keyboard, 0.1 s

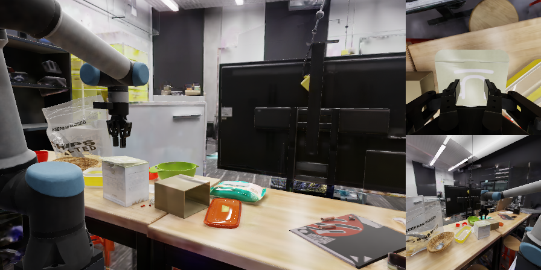R -319 164 1028, 0 100 0, -78 0 63, 39. Camera 396, 0 12 99, 100 -2 0

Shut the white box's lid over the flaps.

> d4 r8 w5 z40
